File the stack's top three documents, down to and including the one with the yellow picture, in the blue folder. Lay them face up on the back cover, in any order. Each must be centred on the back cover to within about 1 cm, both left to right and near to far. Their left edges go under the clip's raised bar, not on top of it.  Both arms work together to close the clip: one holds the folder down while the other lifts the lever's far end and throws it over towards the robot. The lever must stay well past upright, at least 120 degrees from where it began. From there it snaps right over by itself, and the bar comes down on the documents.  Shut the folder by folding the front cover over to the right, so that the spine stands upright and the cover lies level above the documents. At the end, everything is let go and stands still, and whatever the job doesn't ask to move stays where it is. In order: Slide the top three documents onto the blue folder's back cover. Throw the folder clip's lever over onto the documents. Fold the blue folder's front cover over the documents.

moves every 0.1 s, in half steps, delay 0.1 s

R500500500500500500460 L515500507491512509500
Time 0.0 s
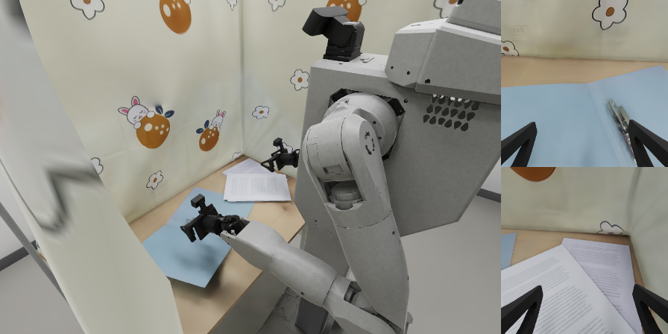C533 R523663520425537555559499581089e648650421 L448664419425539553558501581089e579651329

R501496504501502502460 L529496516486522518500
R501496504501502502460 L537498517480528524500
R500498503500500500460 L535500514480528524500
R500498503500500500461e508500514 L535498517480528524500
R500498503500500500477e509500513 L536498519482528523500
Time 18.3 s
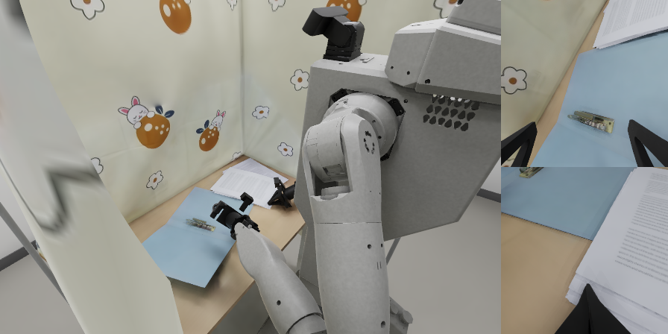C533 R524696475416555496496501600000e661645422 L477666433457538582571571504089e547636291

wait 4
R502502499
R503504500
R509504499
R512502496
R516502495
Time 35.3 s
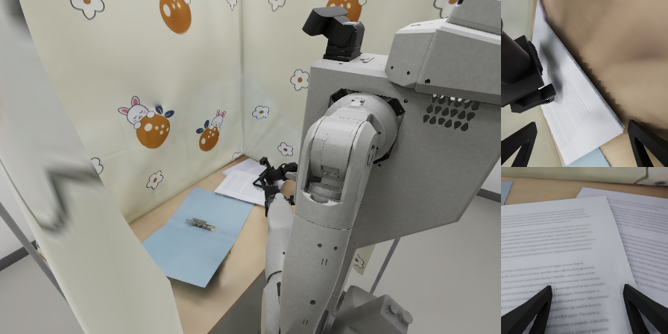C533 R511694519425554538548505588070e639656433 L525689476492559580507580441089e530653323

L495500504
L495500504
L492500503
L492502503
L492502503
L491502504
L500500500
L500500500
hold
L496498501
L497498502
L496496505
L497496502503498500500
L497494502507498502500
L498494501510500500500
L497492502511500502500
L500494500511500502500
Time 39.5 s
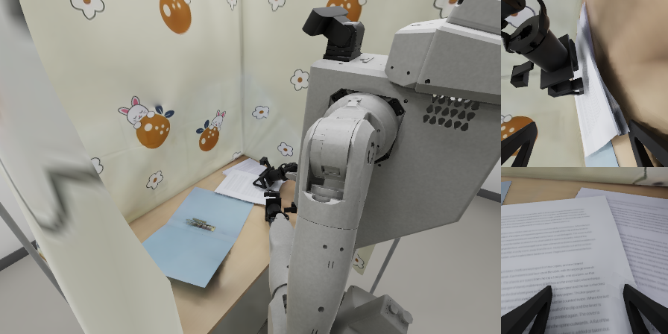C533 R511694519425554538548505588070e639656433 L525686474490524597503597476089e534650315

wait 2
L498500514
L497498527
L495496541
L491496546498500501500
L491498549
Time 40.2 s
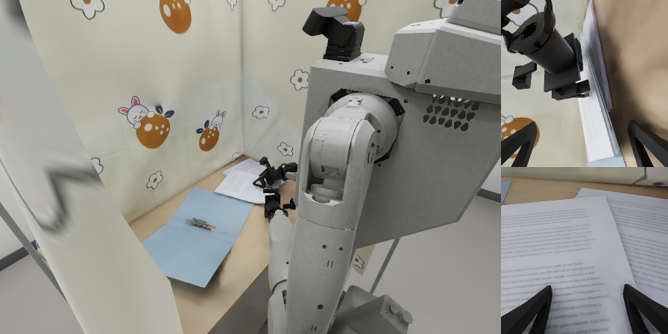C533 R511694519425554538548505588070e639656433 L524684479489523597504597477089e534652319

L489496550497502502500
R498484497 L494498529500500493483
R496464498 L497498510504498485483
R489452495500500500508 L504504495503498480473
R482446499504500505508 L505506494501500482483
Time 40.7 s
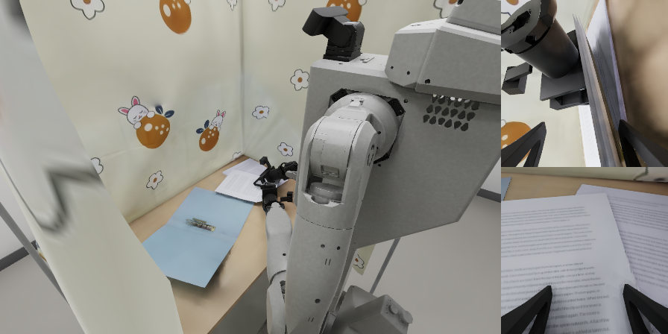C533 R512694518427557537548505587072e639656433 L523683486490524597510597477067e534655326

R477448502505500506505 L501506494501500487492
R474450502503500508511 L500504497501500492484
R475456503503500508511 L502504496501500492483
R475456503504500509506 L502506496500498490491
R475456503504500509500 L502506496500498493500
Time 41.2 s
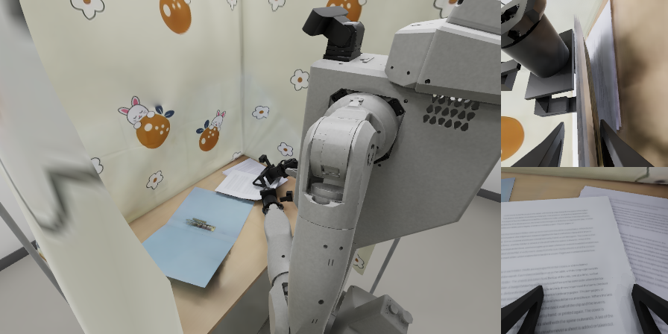C533 R512690517428559537548505588088e639656433 L522684485492523597520596479035e536655325

R475458503503500508500 L505504496500500493500
R477460502503500508500 L505504496
R479464505504500509500 L502504496502500489482
R482468506506500508500 L501504494501498482482
R485472506505500506500 L501504494502498479473
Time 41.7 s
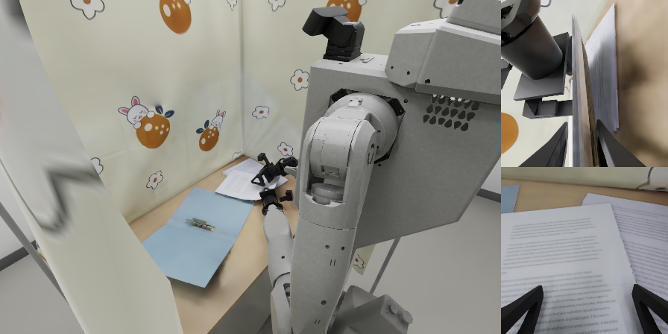C533 R510688516428559537548505588088e638656433 L522684485493523597528594480022e537655325

R484472505503500508500 L505506494502498479484
R485472506503500508500 L504506495502498489493
R485470506503500508500 L505506496500500497493
R488476504503500508500 L503506498500500500493
R492488503 L503504498
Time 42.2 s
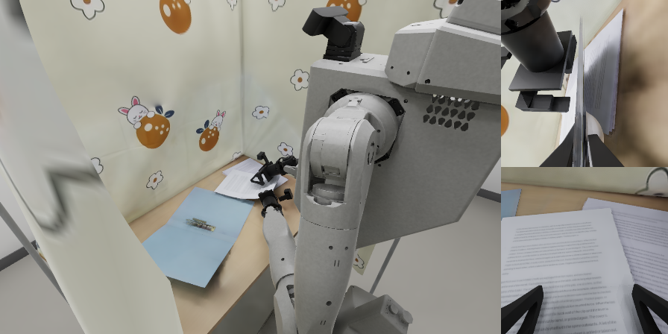C533 R509685517427557537548504588088e637656433 L522684484493522597539590483008e540655324

L503504498
L503504498
hold
hold
hold
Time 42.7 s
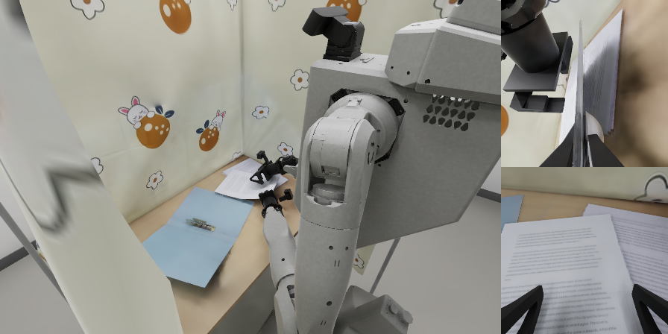C533 R508684517426556538548504588088e637656433 L523684484493522597539590483008e540655324

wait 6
L479498481498500497493
L455496461497498492493
L448496456496496491493
R479498488499498498500 L446500450494496492493
R457498479 L449500450496498491493
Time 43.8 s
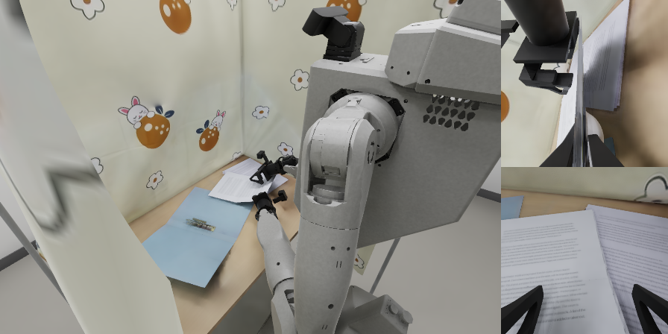C533 R508684517426555538548504588088e636657433 L514683478492523597544588482008e538653320

R450496475499496498500 L455496456497498492493
R451500477 L456502453494498492493
R452502478500496497500 L449502450496498491493
R456502480 L454500454497498492493
R451498477499496498500 L453508453494498492493
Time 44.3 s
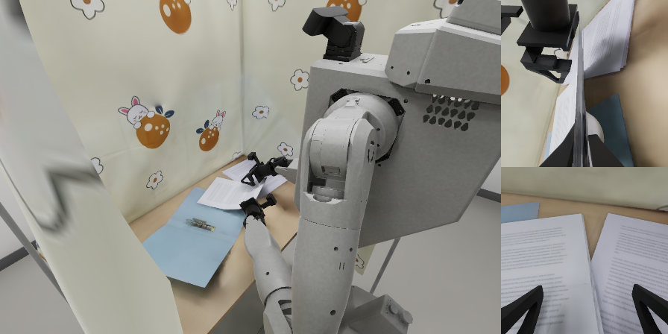C533 R496683511425556535545505589088e629658434 L502683467492527596551584481008e533648311

R451500477499496498500e469506512 L453512453495498489493
R455500479e473506517 L457512457495498489495
R456500480499496498500 L453516455495496489495
R455502479500496497500 L451518454495496489495
R456502480500496497500 L455520456496496491495
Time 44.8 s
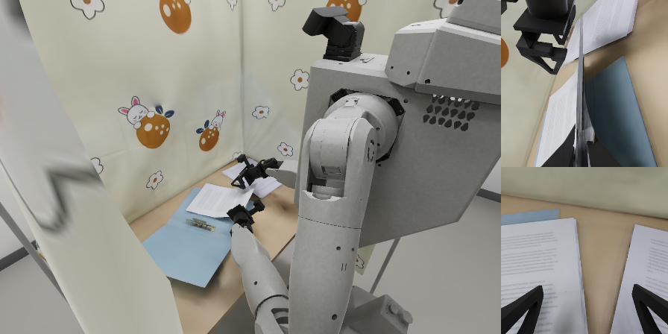C533 R485683505424556532542505591088e621660436 L491684457492530595559578480006e529644305

R448498473 L474514472496498495495
R451500477499496498500 L494506492
R456500480e471502518
R475500489e488502524
R480500493499496498500
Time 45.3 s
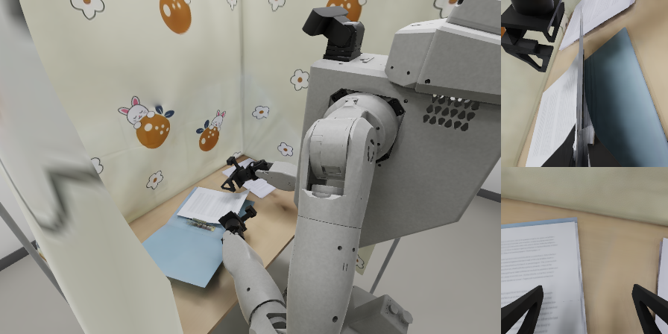C533 R473682499423557530540506592088e613660437 L484688451491533594560577479006e527642302

R486504498
R484506495
R483502490
R486502491
R486502491e495502521
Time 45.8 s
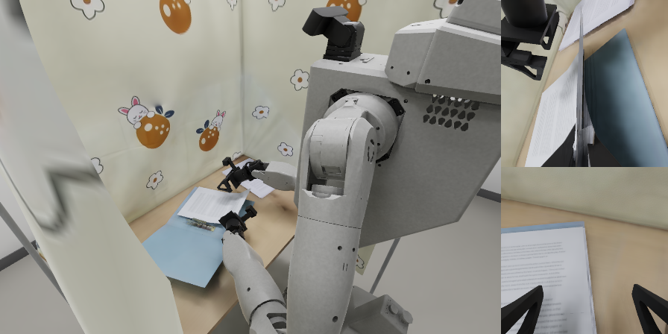C533 R469682498423557529538506592088e610661440 L484688451491533594561576479006e527642302

R487504492499498498500e499502526
R485502493
R496504508
R501504504
R503504500
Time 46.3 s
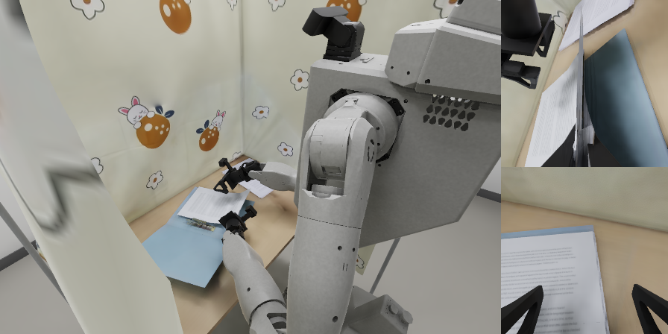C533 R465682495422557527537507593088e608661442 L484688451491533594561576479006e527642302

R504504502
R504506502
R504504502
R503504500
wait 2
R493514488 L492500493
R490524475 L488500487500502500495
R486528471 L487500485
R488514477e500500507 L490500490
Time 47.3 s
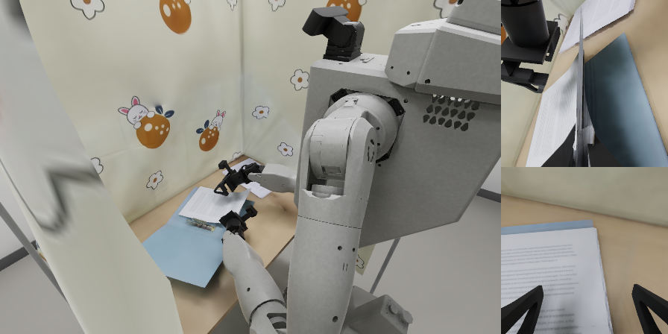C533 R465685494424558528538505592088e608661442 L485687451493532594562576479006e527642302

R491510484e502500513 L487500489
R493510488 L491502491500502500495
R495512496 L491502491
R491508491 L490502490
R492508489 L489500491
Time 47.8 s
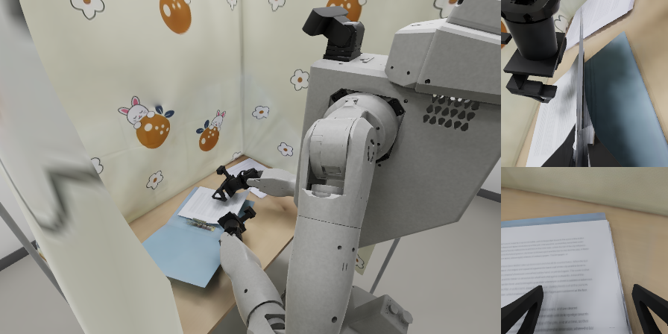C533 R463689490424559528538506592088e608661441 L484687450494532595562576478006e525641301

R491506487e501500512 L491500491
R491506487e501500514 L492500493498502501495
R492502489 L492502493
R498502504 L494502495
R501500504 L495500496
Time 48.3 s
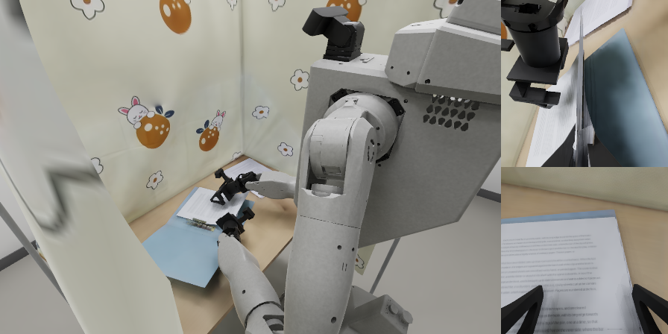C533 R462691486424558527537506593088e608661442 L483687449495533594561576477006e524640300

L496500498
R500498503 L496500498
R498496504
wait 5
L496500498
L492500496500498500495
L488500494
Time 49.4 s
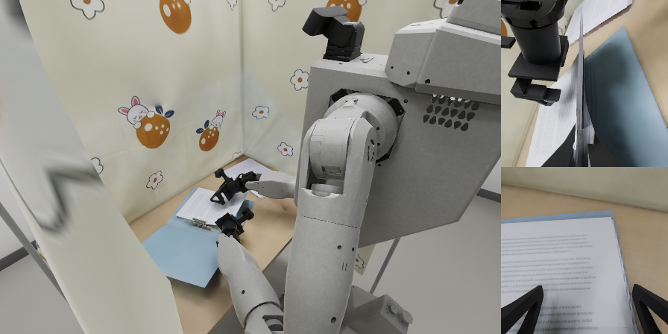C533 R462691487423558527537506593088e608661443 L482687448494533594561576477006e524640300

L491500494500496500495
L495502496
hold
hold
hold
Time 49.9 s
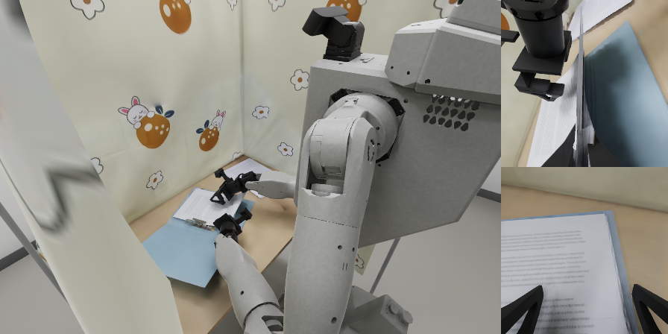C533 R462691487423558527537506593088e608661443 L480687447493533594561576478006e524639299

hold
R502506499
R500512497
R502514499498498501500
R502518499
R502518499
R502514499499500498500
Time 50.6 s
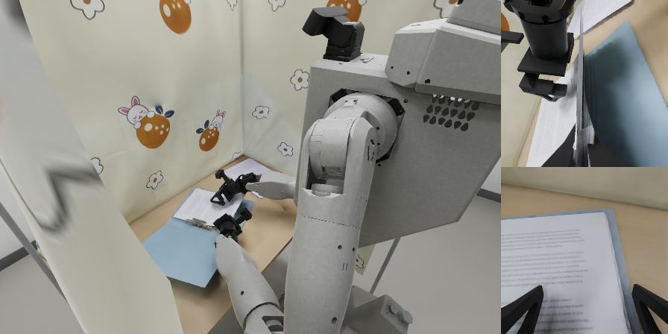C533 R462693487423557527537506593088e608661443 L480687447493533594561576478006e524639299

R500510497e502500513
R500510497e503500515
R501512502
R501514502
R502516499
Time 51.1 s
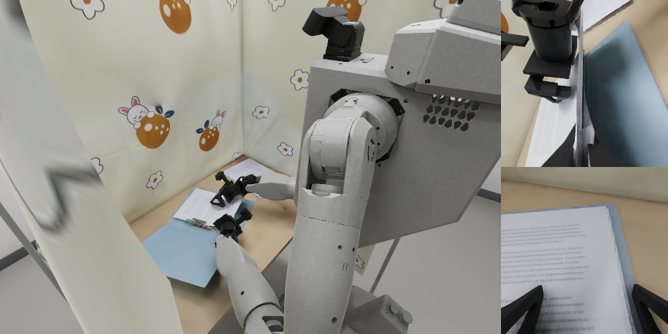C533 R461695486422558526537507593088e609661445 L480688447493533594561576478006e524639299

R503516500
R503518500
R500500500500500500500
R500500500
hold
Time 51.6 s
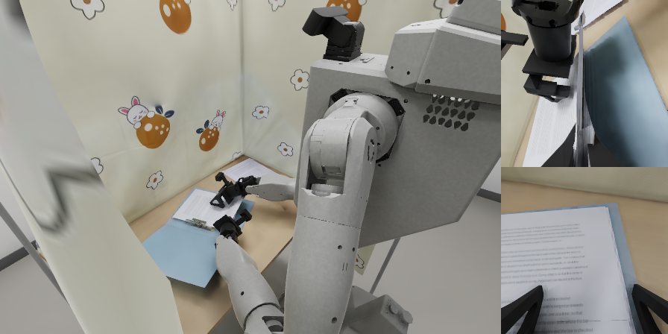C533 R461696486422556526536508593088e608661445 L480689447493534594561576478006e524639299

hold
R503504500
R502508499
R502508499
R502506499
R502506499
R502506499
R502506499
R502506499
R502506499
R503504500
R503504500 L500498500500500500514
R502506499 L500498500500500500513
R500506500 L500500500500500500525
R502506499 L502506499500500500516
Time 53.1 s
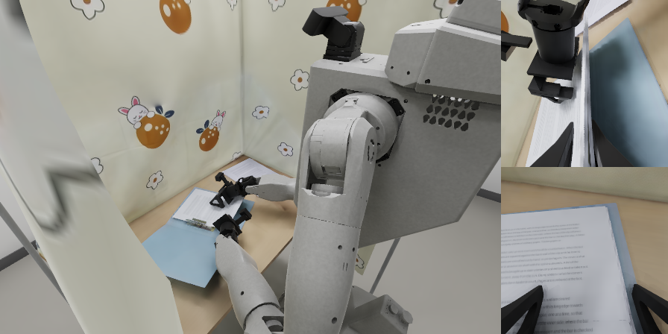C533 R460696487422556526537508593088e608661445 L479687447492533594561576478020e524639299

R503506498 L500506497499500498509
R503506498 L500504497
R500504497
R502504499
R503504498
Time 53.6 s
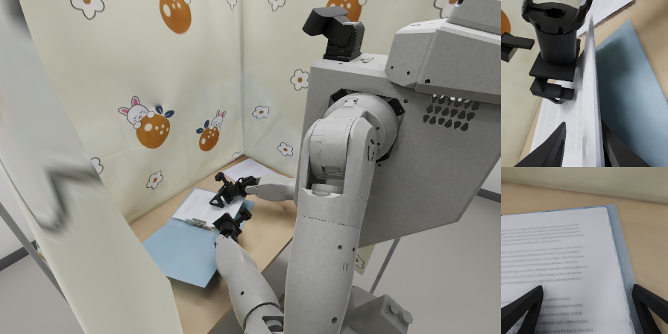C533 R460696487421556527537508593088e608661445 L479687447492532594562576479032e524639299

R503502498
R502502496
R502502499
hold
hold
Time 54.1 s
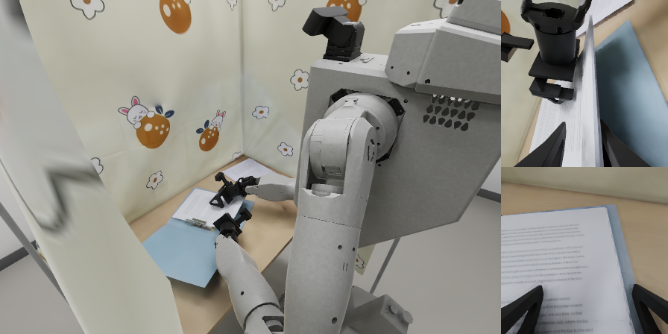C533 R460696487421556527537508593088e608661445 L480687447493533594562576479032e524639299

hold
hold
hold
hold
hold
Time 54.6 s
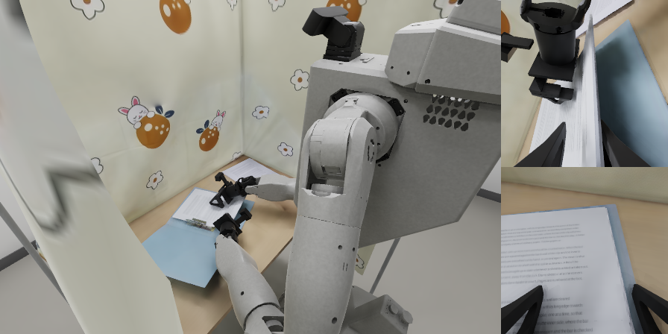C533 R460696487421556527537508593088e608661445 L480687447493533594562576479032e524639299

R502502499 L507498480
R502504499 L515496457
L526498434
L530498426
L525498442
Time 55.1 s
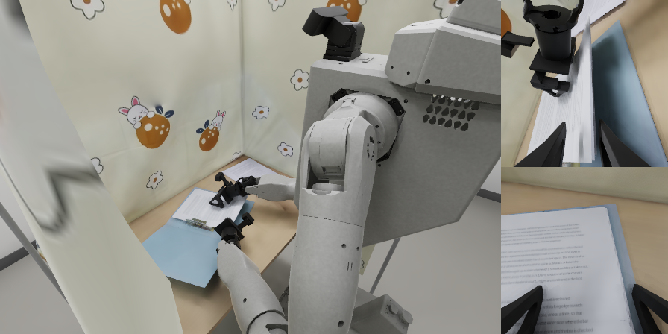C533 R460696487421556527537508593088e608661445 L482687439492533594562576479032e526634292

L514492445496502508507
L506480444495502516507
L492466449491504529517
L484474450485504533514
L458480483488502531518
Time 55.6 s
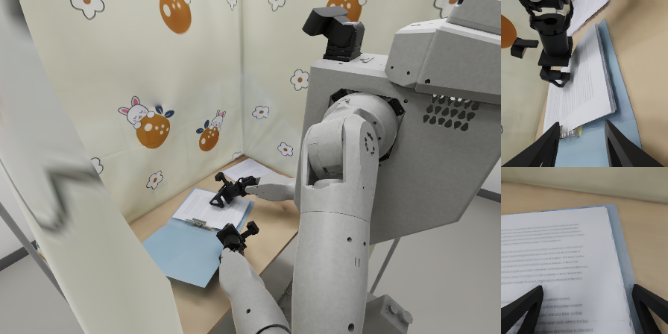C533 R460696487421556527537508593088e608661445 L484682425489536593551582474047e524623281

Re504500512 L441486514492502526511
Re504500512 L442488522494502519506
L439490532496500515511
L439498535495500516511
L428500540496500518506
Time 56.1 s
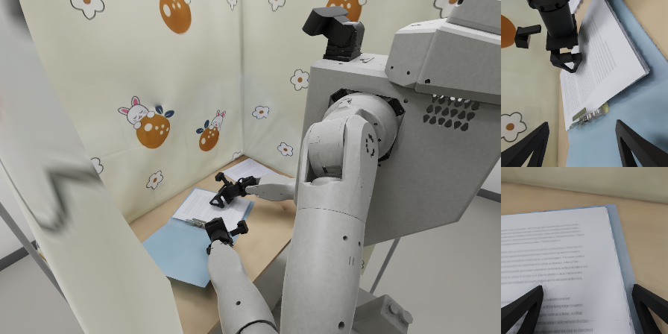C533 R460696487421556527537508593088e608661446 L471680427484541590534588466068e518622282

L448492528499500513500
R501502502498500501500 L450492529499500513510
L444500531495500516510
R501502502496500501500 L428498540494502519506
L451490531498500511500
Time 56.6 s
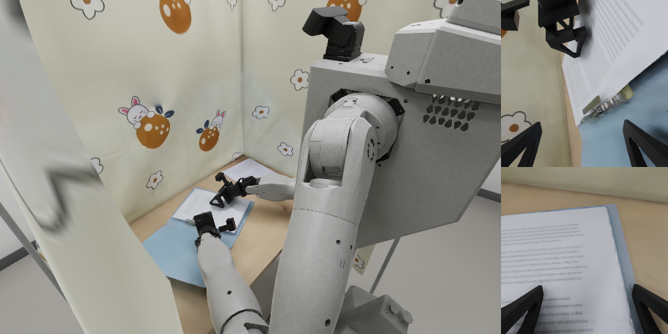C533 R460696487421555526537509593088e608661447 L458681434479543588523590462080e513628290

L451492528498500511510
L453502527497502512510
L446500532497502512506
L450494526498500511500
L461496521500500507500
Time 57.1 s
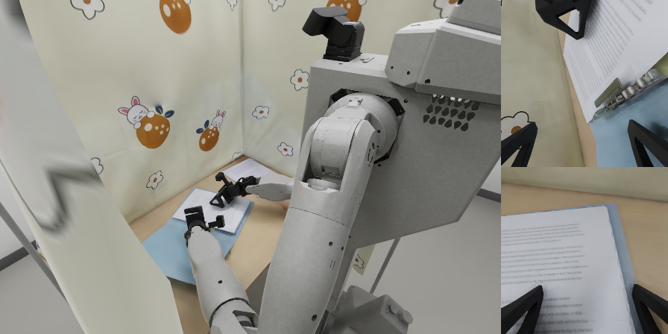C533 R460697487421556525537510593088e608661447 L447682440476543587514590459089e508632298

L471500514
L475502510
L483502510
L484500512
L485500511
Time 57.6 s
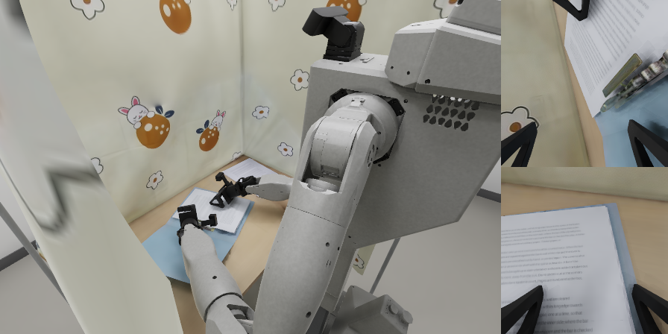C533 R460697487421556525537510593088e608661447 L440682442475543587512590459089e505634302

L484500509
L484502509
L490500507
L494496505
L498496504
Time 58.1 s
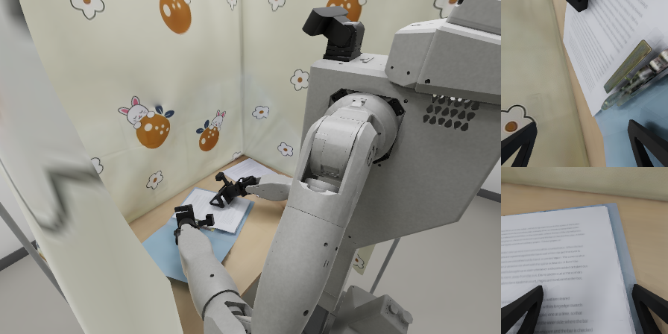C533 R460697487421556525537510593088e608661447 L437683443475543587512590459089e504635304

L498496504
L498496504
L500496503
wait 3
R500502500497500502500 L499510513
R502502499 L501518522
R502502499496500501500 L500516520
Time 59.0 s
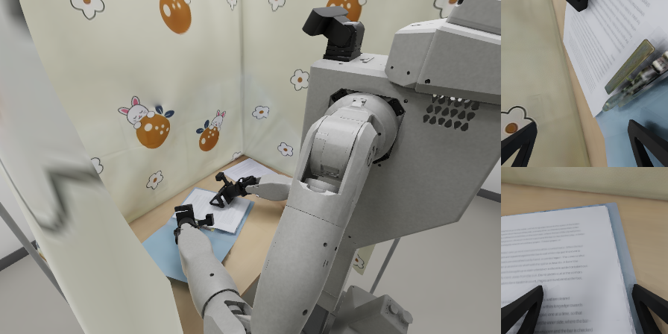C533 R460697487421556525536511592088e608661447 L437684445475543587512590458089e504636305

L499506518
L493502518
L493502518
L494500512
L495498511
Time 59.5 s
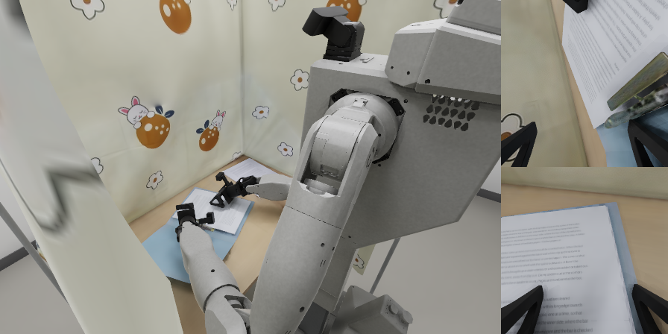C533 R460697487420556524536512592088e609661447 L436686449475542587512591459089e504638310

L495502511
L497502512
L496500515
L497500510
hold
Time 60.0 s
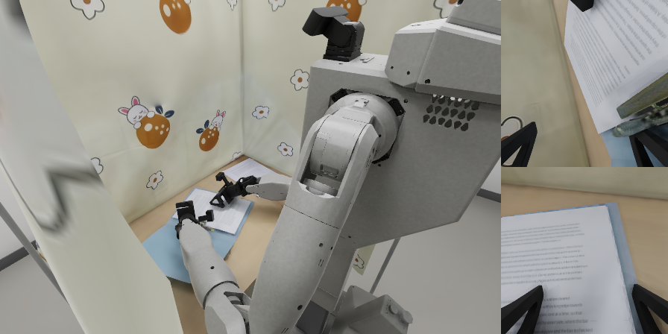C533 R460697487420556524536512592088e609661447 L435686452475542587512591459089e503640312

hold
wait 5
R500504497 L501486504
R500506497 L502472506
R500504497 L509454506
R500504497 L523438508
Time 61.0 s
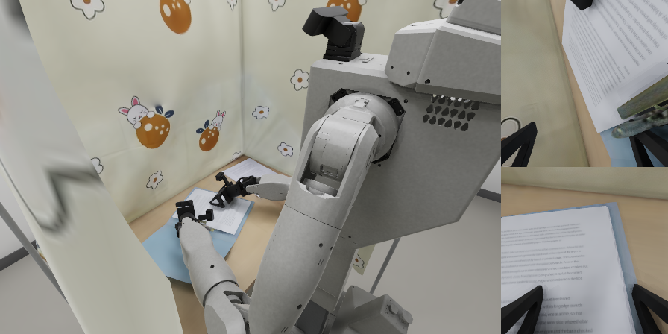C533 R460697487420556524536512592088e609661447 L435685452474545586512589457089e503639312

R500504497 L547432503
R500506497 L557438493
R500506497 L568454485
R500506497 L572466480
R499504496 L552480490
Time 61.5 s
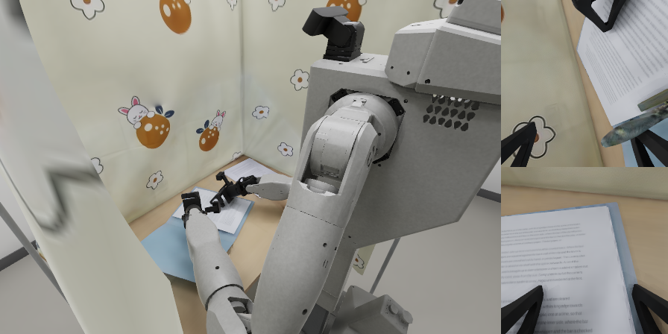C533 R460697488420555525537512592088e609661447 L445674450473545585512589457090e505636306

R501504494 L547490493
R501506494 L545492494
R501506494 L551492492
R501506494 L534496492
R501504494 L520512490
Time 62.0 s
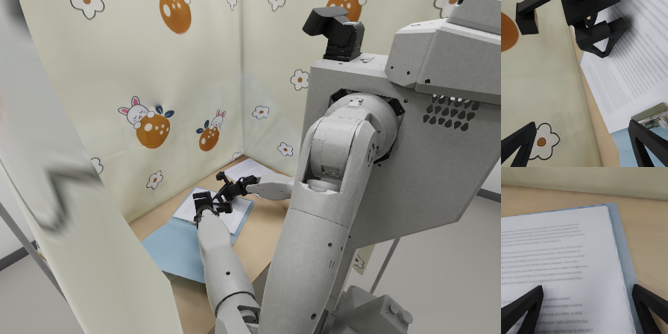C533 R461697488421555525537512592088e609661447 L456671448476542587512591459090e509634300

R499504496 L515516489
R501506494 L516516491
R501506494 L516514491
R501506494 L514512492
R501504494 L511512492
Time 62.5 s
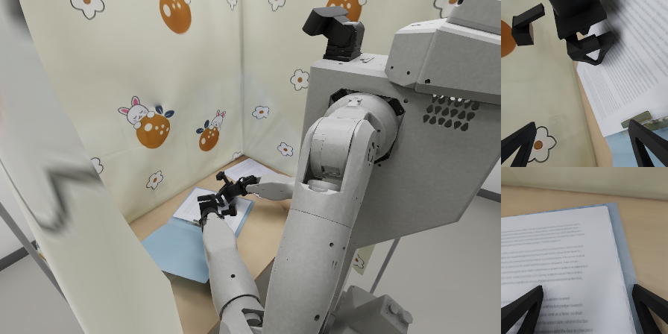C533 R461697488421555525537512592088e609661447 L460674447476542587512591459090e511634299

R501504494 L512512493
R501506494 L512510493
R501506494 L508508494
R501504494 L504504495
R501504494
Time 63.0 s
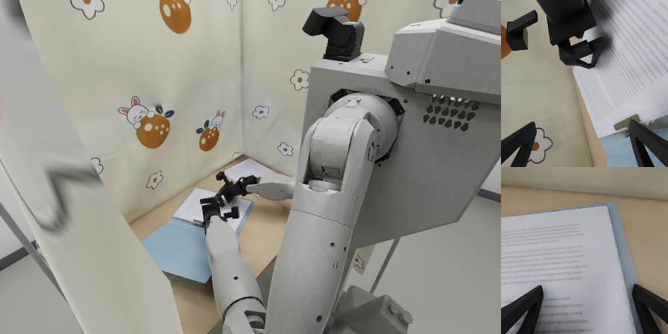C533 R461697488421555525537512592088e609661447 L462676446476543587512590459090e512634298

R501506494
R499506496
R501506494
R501506494
R501506494
R501506494
R501504494
R499504496 L508472494
R501506494 L516444488502498499500
R501504494 L521450492
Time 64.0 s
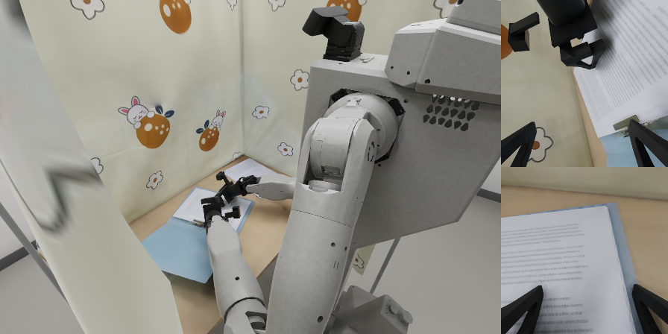C533 R461697488421555525537512592088e609661447 L464673446475542587512591460090e513634296

R501506494 L508478477507492490493
R501506494 L507500462514482478493
R501504494 L518516450518478470489
R501506494 L521520450518480470493
R501506494 L519518451519480471490
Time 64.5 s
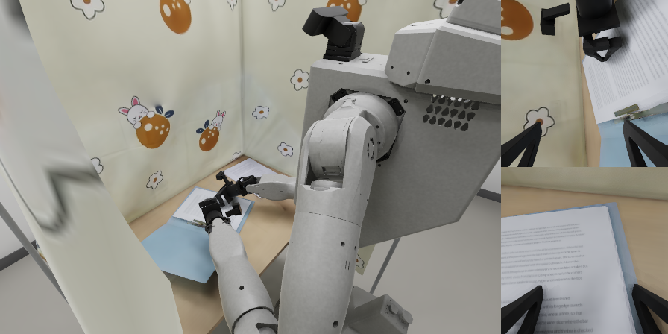C533 R461697488421555525537512592088e609661447 L464668437469537588528592472078e519630289

R501506494 L517516453519480471494
R501504494 L516516451519478471490
R501506494 L516514451520478473494
R501506494 L517514453520480473490
R501506494 L519516451519480471494
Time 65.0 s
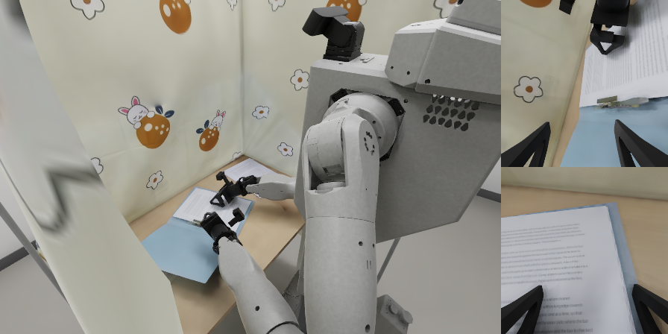C533 R461697488421555525537512592088e609661447 L466671426460529587552585495061e535628284

R501504494 L515514452519480471490
R499504496 L515512452519478471493
R501506494 L516514454520478473490
R501506494 L516512454522478472494
R501506494 L516514454522480472490
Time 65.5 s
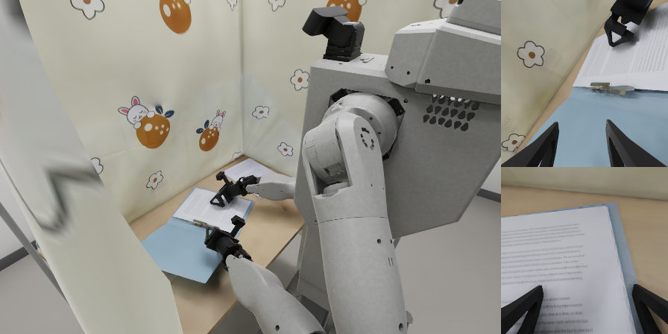C533 R461697488421555525537512592088e609661447 L469673414450525583569570520044e550626281

R501504494 L512512452520478473493
R501506494 L512512452520478473490
R501506494 L513512451520478473494e549480492
R499504496 L513510453520478473490e546480491
R501506494 L513510453520480473493
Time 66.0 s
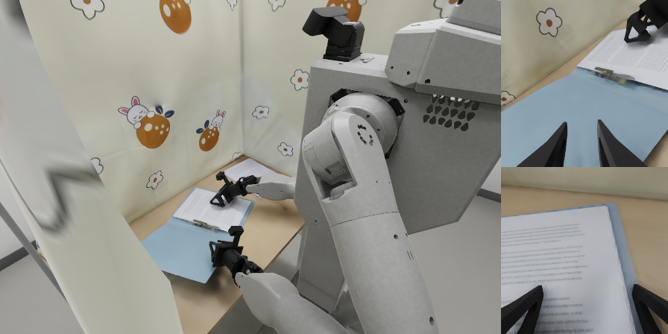C533 R461697488421555525537512592088e609661447 L471676402440524576576547545028e564622280

R501506494 L509506451521478475490
R501504494 L512510452521478475494
R501504494 L513512453520478473491
R501506494 L512510452520478473494
R501506494 L512508452521478475493
